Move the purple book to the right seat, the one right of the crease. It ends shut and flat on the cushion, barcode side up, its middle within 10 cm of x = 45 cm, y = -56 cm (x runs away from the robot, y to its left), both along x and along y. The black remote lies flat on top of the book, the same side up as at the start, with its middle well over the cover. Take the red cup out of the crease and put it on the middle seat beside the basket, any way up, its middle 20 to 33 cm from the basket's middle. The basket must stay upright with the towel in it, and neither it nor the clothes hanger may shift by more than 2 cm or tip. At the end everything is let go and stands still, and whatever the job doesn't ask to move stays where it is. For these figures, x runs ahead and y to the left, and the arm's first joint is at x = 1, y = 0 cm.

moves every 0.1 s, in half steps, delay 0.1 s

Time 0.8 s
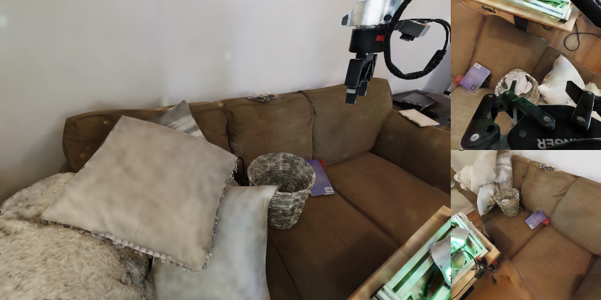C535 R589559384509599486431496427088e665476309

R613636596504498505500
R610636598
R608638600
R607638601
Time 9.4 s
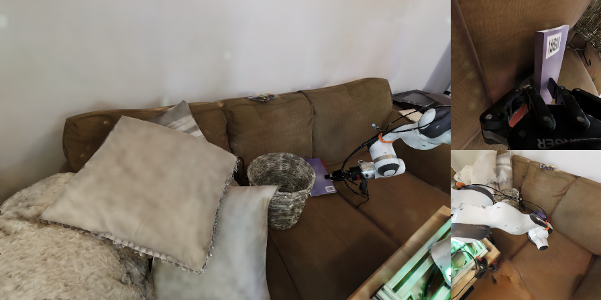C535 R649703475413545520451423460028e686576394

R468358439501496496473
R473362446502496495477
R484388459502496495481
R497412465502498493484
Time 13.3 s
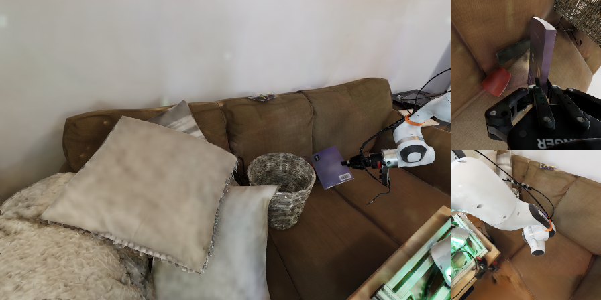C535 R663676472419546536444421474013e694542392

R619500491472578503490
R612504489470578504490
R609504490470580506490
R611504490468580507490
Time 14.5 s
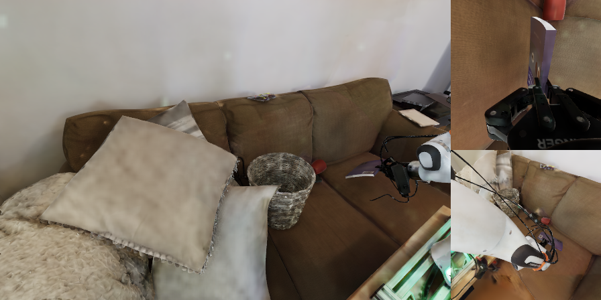C535 R714685475475558578462421547013e706541385

R525558493490508501490
R509546497492504501490
R504540494492502501514
R508542491492502501500
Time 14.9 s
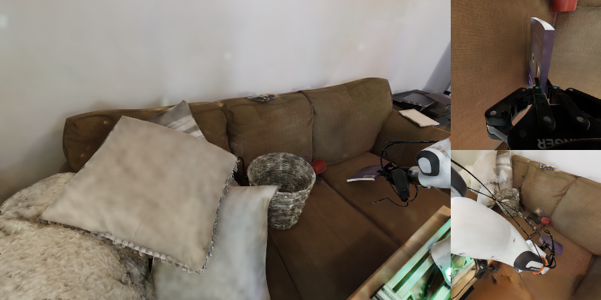C535 R718691475478558578464421549013e706548386

R512558481492502501525
R514572474492502501517
R513580470492500501521
R513580470492500501512
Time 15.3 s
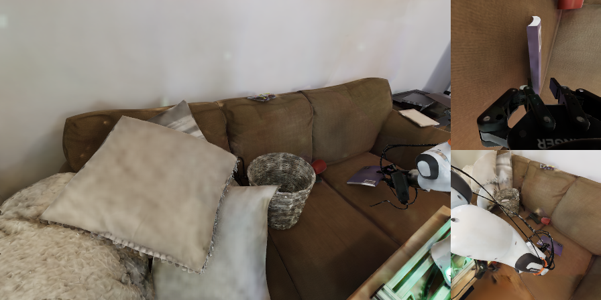C535 R720696474479559578465421550039e707552386

R512568468494500500512
R514554466494498500500
R519536457494498500500
R525524449494498500500
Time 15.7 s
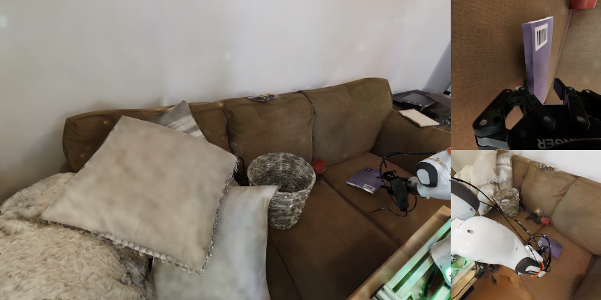C535 R722704471479559578465421550052e707559386

R525514445494498500500
R524510441494496500500
R512510443494496500500
R503510446492496501500
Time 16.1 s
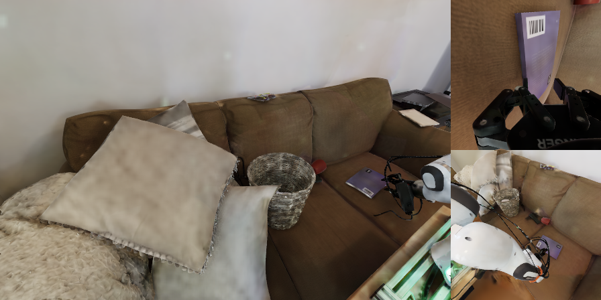C535 R728705467480558579465421550052e709560384

R491510455492494501500
R487508462492494501500
R485508467491494499500
R485508467491494499500
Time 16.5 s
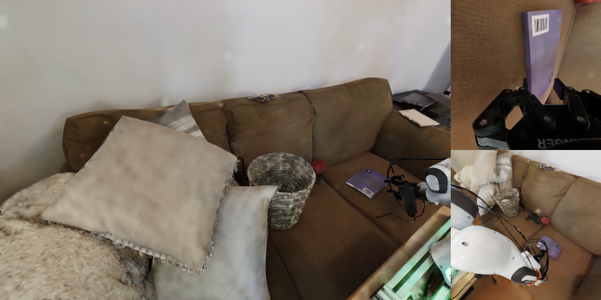C535 R729706465481558579466420550052e710560383

R485508467491494499500
R485508467491494499500
R488506470491494499500
R495500479493496498500
R500496487
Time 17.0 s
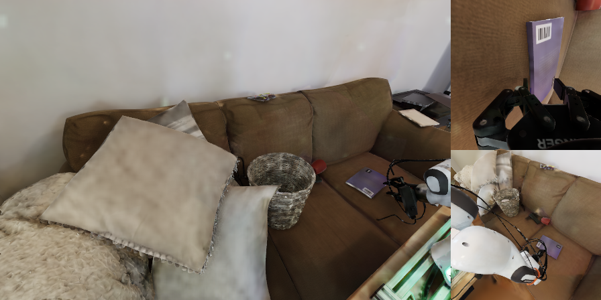C535 R727707462479559578465421551052e711560383

R502496495
hold
hold
hold
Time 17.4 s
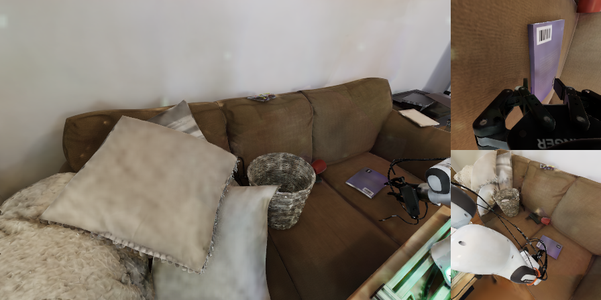C535 R727706461479561576464423552052e711557383

R499504503
R499504503
R501502502
R501502502
R501502502
R501502502
R501502502
R501496502
R502488499
R502468493496502501500
R502450489494502500500
R491426486484504501500
R479408488475504502500
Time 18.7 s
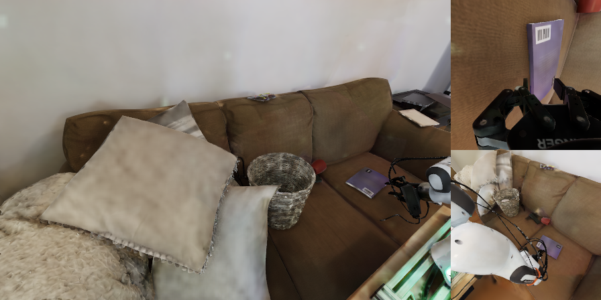C535 R728704460479563575464424554052e710554384

R449400500461506503500
R425400509449508505500
R388414526440510504500
R370432534438510504500
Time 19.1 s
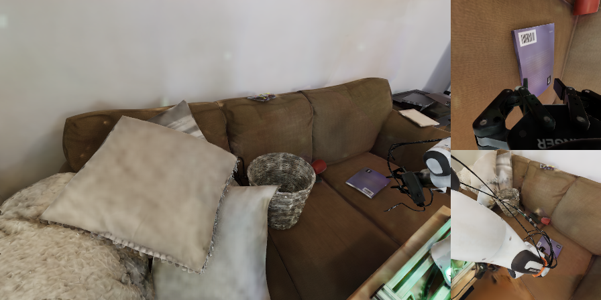C535 R725694460481573566465432565052e707543385

R391454529452510502500
R393474526458510502500e387468541
R427488510471510502500
R425494509471512502500
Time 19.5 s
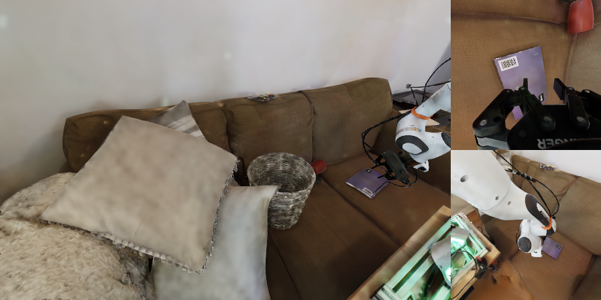C535 R705685468482588543466453582052e689534392

R441494506475512502500
R407492517473512501507
R371490530470510500507
R333490538468510500510
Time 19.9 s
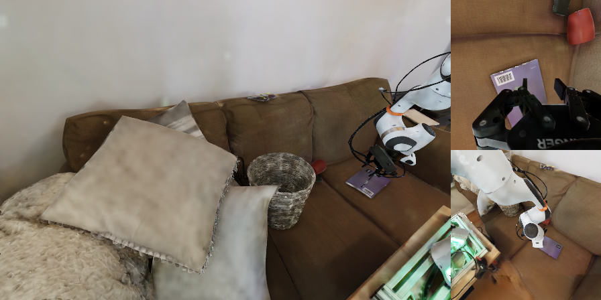C535 R696686470482592534468462587054e679533396

R312490543466510501500
R316492544468510500508
R332494547470510500500
R369500543475510500505
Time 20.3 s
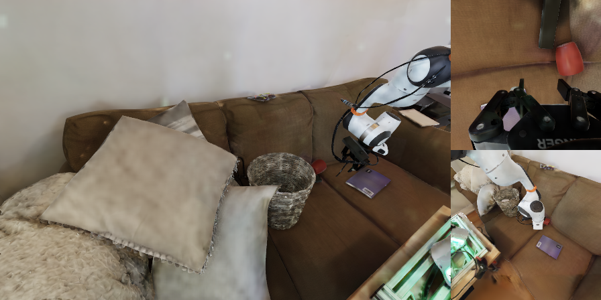C535 R665684477483597518470477593066e653533398

R399508539478510499500
R434514531483508500500
R458516525485508501500
R479516518490506501500
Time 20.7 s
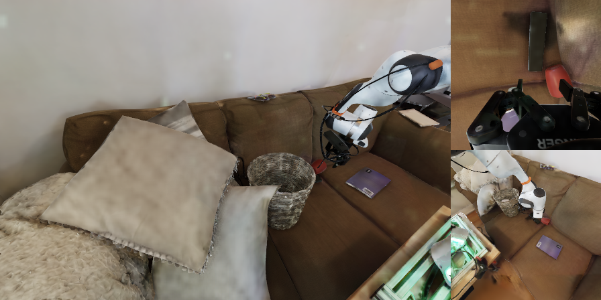C535 R648683481484598510472486595069e640536397

R489514512492506501500
R494510508494504500500
R494508506496504499500
R493506504496504499500
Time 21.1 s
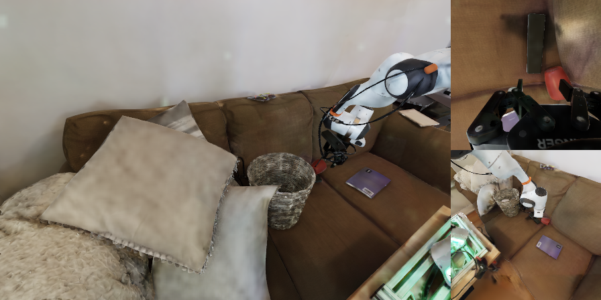C535 R647684482484598508473487595069e639538397

R491506505496504499500
R493506504
R495506504
R499504503
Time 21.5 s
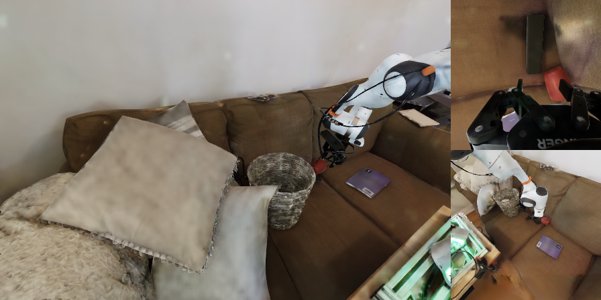C535 R646684483484598507474488596069e638539397

hold
hold
hold
hold
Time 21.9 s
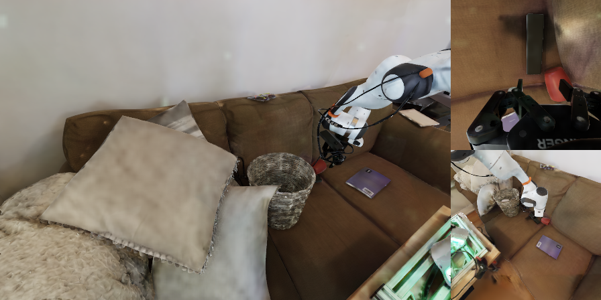C535 R646685483484599507474489596069e638541397

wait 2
R492506496
R486512496
R468534494
R452556491
R436582492501500502500
R428600495
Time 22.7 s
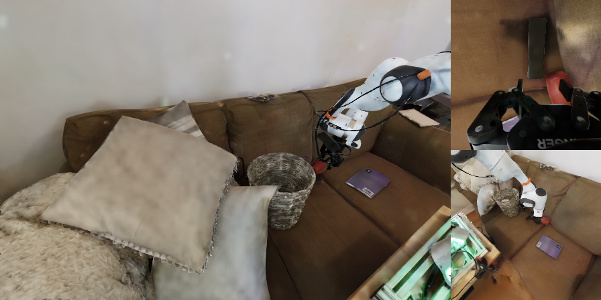C535 R642688481483598505474491596069e637543397

R433608502
R441612507
R456602513506504500500
R469592519506504500500
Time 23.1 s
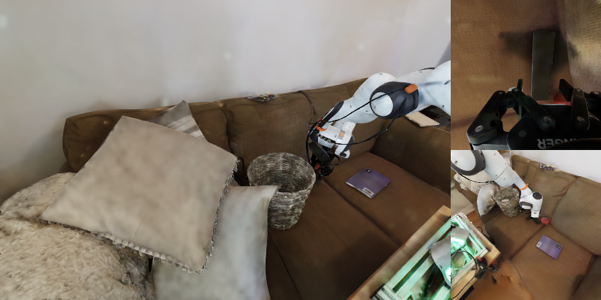C535 R632702479483599503473492596069e634554397

R481574524507504502500
R487558524507504502500
R491540522507504502500
R494526521507504502500
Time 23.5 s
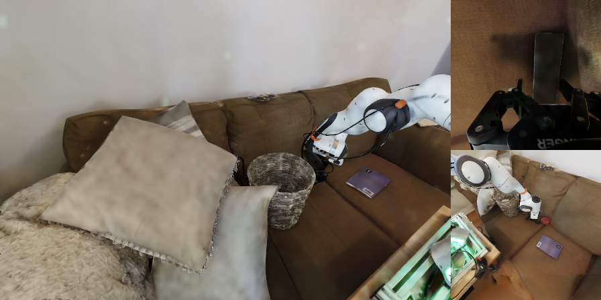C535 R629712479484599503473492596069e633565397

R498514520505504502500
R501508516
R505506513
R506504511
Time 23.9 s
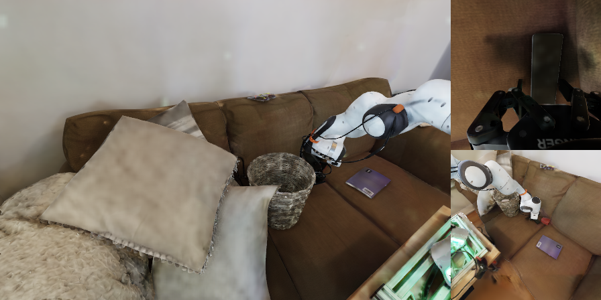C535 R628715480483598504473491596069e633568396

R505504509
R503504508
R501504504
R499502503
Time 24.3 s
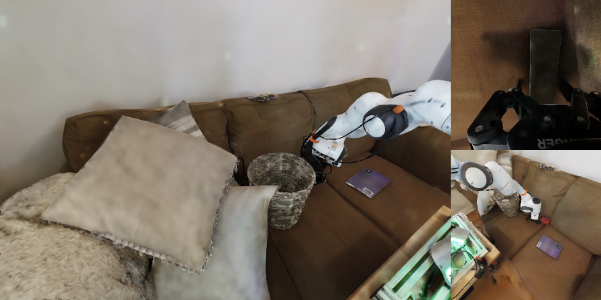C535 R629715481483598505474491596069e634569397

R496502501
R494500500
R496498499
hold
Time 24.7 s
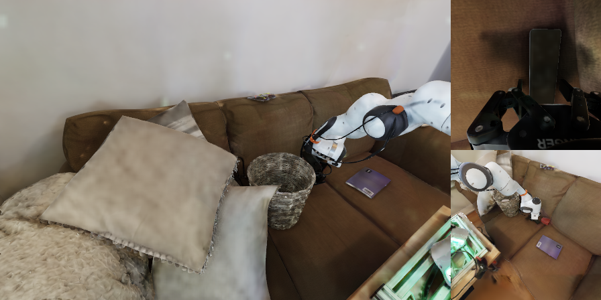C535 R629716481483598506475490596069e634570396

hold
hold
hold
R500498500500498500460
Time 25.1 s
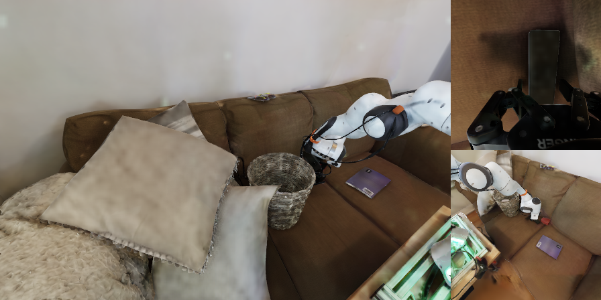C535 R629716481483598506475490596069e634570396

R499498498500498500460
R499496498500498500460
R501496497500498500460
R501490497500498500460
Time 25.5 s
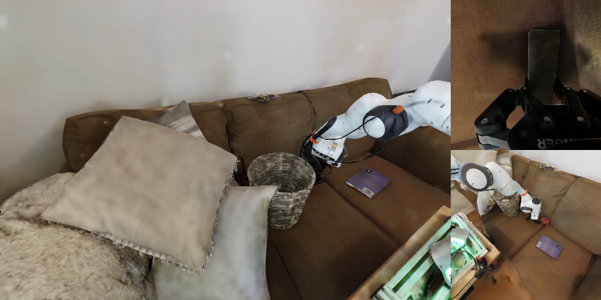C535 R629716481483598506475490596047e634570396

R503482497500498500460
R510460492500498500460
R514436487
R535408478
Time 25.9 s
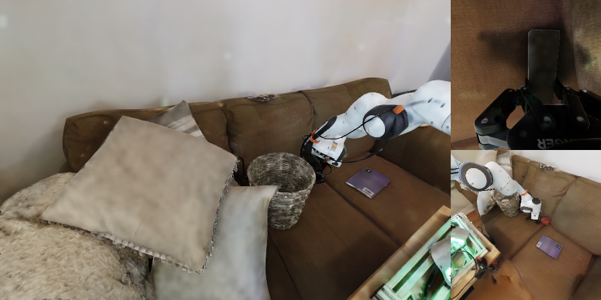C535 R629714482483598507475489596046e634568397

R549386470
R583380465497498499490
R612382462495496498490
R643404461496490495490
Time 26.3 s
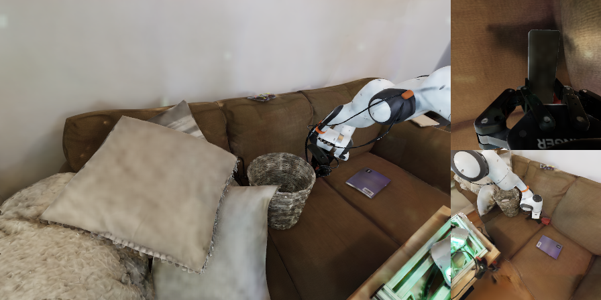C535 R637702483483598508474487596046e636556398

R663426463496484495490e570410508
R674452470497478492490e579442509
R680472476497472491490
R681484485497466486490
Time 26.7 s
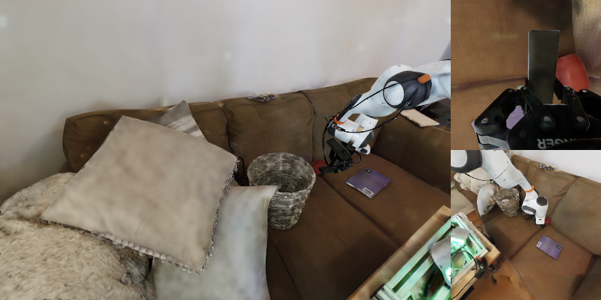C535 R661693482486599509468487594046e645546400

R677492492499464485490
R669502499499464485490
R663512507500466487490
R651530509499472490490
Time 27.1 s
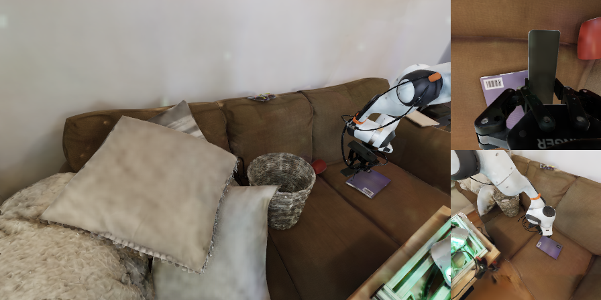C535 R689692480492599509453488588046e658547401

R643546510497478492490
R620564510496484495490
R601574512496488495490
R572576511496490495490
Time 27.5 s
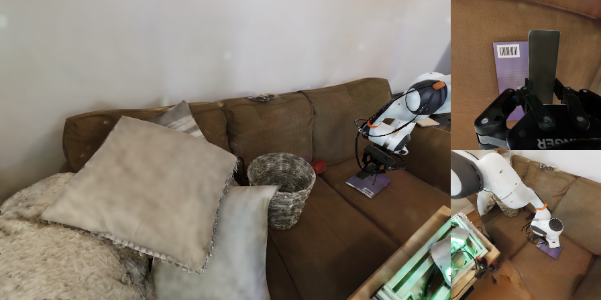C535 R708696480494599509446489584046e668553401

R549574513497492497490
R528562514497492497490
R515550514497492497490
R508532512497494497490
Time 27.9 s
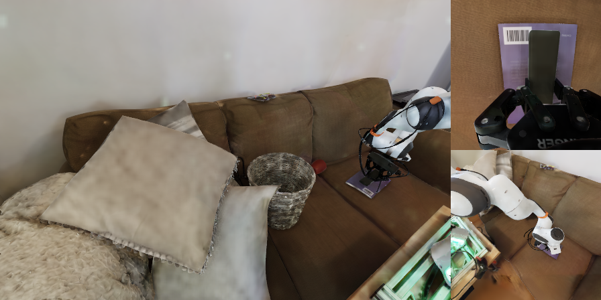C535 R717707480494599510445489583046e674566400

R505520509495494498490
R506510506495496498490
R508504504495496498490
R509502501495498498490
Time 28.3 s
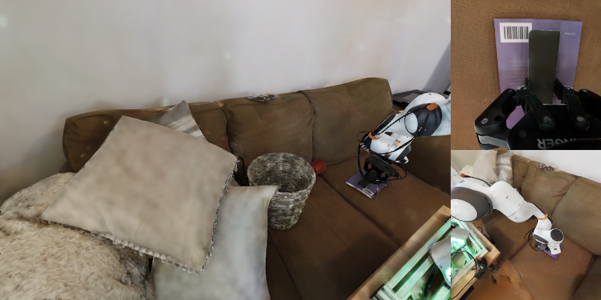C535 R717710482494599510444488582046e675571399

R508500499495498498490
R508502497493498498523
R508502497495500498523
R504502499497500497523
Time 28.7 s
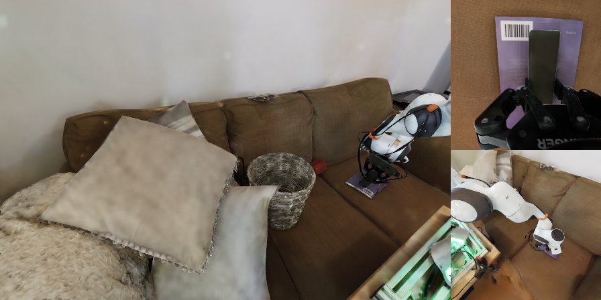C535 R717710482494599509443489581046e675571399

R502502499497500499517
R499502498497500499507e506500498
hold
hold
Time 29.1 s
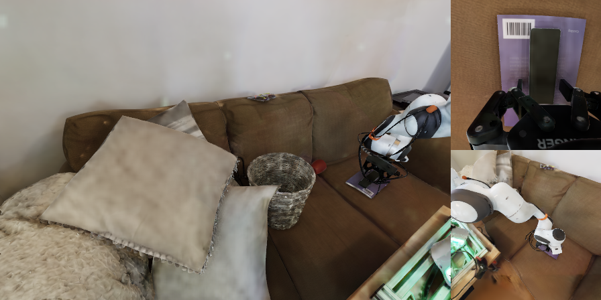C535 R718710482496600507442492581069e675572399

R496500501
R496500501
R497500503
hold
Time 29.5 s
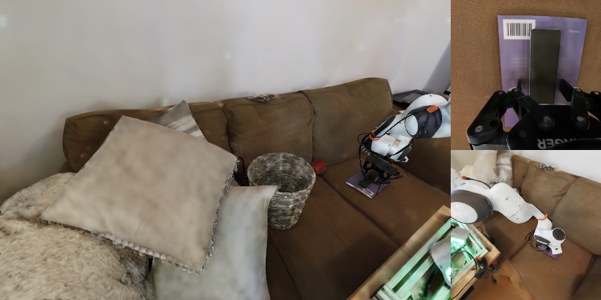C535 R718711482496600507442492581069e675572398

hold
hold
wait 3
R502490499
R501484497
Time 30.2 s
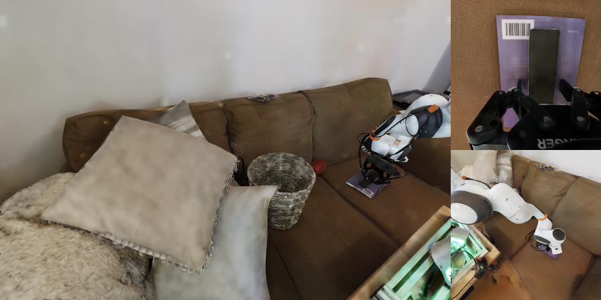C535 R718711482495600507442491581069e676572398

R497464497
R494444494
R474420492498500501506
R456402488498500501506
